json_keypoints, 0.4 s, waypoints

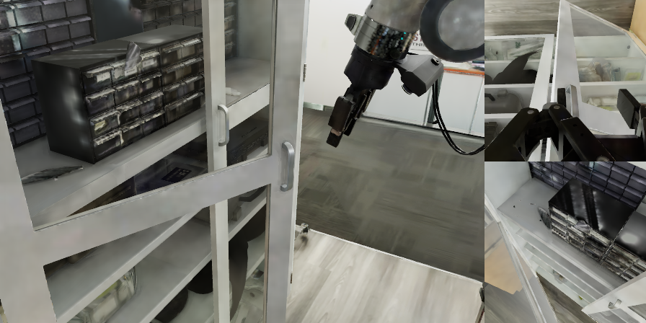R 441 85 82, 28 1 -96, -2 100 0, 56. Camera 166 807 412, 50 -74 -45, -83 -56 0
{"arm": {"points": [406.8, 84.0, 197.5, 441.8, 46.7, 82.5, 440.1, 122.6, 82.4]}}

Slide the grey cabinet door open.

{"arm": {"points": [441.0, 129.6, 121.3, 493.9, 73.7, 21.6, 510.2, 148.0, 17.8]}}
